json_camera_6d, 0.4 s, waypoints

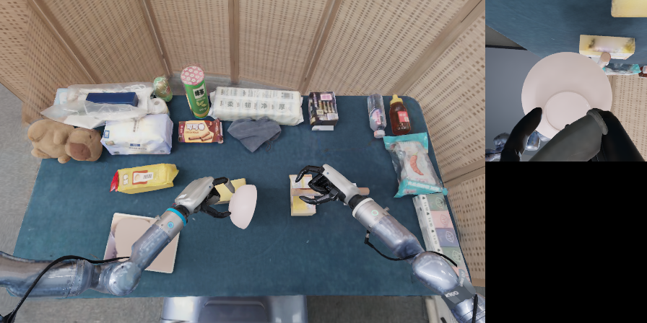R 150 72 684, -97 21 15, -14 -91 39, 39, tips -25 97 113, -48 132 133, -43 84 83, -61 79 77, -73 80 61. L -35 112 712, 93 28 25, 14 -88 45, 54, tips 17 91 124, 34 139 142, 29 76 82, 46 81 73, 59 83 56. Camera 860, 1 -37 -93
{"right": {"position": [0.150, 0.072, 0.684], "rotation": [-0.221, -0.360, -0.906, -0.135, -0.909, 0.395], "gripper": 0.039, "thumb": [-0.025, 0.097, 0.113], "index": [-0.048, 0.132, 0.133], "middle": [-0.043, 0.084, 0.083], "ring": [-0.061, 0.079, 0.077], "little": [-0.073, 0.080, 0.061]}, "left": {"position": [-0.035, 0.112, 0.712], "rotation": [-0.348, 0.386, 0.855, 0.143, -0.879, 0.455], "gripper": 0.054, "thumb": [0.017, 0.091, 0.124], "index": [0.034, 0.139, 0.142], "middle": [0.029, 0.076, 0.082], "ring": [0.046, 0.081, 0.073], "little": [0.059, 0.083, 0.056]}}

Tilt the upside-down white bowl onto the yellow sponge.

{"right": {"position": [0.191, 0.089, 0.662], "rotation": [-0.464, -0.326, -0.824, -0.134, -0.893, 0.430], "gripper": 0.049, "thumb": [-0.026, 0.096, 0.114], "index": [-0.048, 0.133, 0.134], "middle": [-0.043, 0.084, 0.083], "ring": [-0.061, 0.079, 0.077], "little": [-0.073, 0.080, 0.061]}, "left": {"position": [-0.036, 0.120, 0.723], "rotation": [-0.628, -0.027, 0.778, 0.350, -0.902, 0.251], "gripper": 0.006, "thumb": [0.017, 0.091, 0.124], "index": [0.034, 0.139, 0.142], "middle": [0.029, 0.076, 0.082], "ring": [0.046, 0.081, 0.073], "little": [0.059, 0.083, 0.056]}}
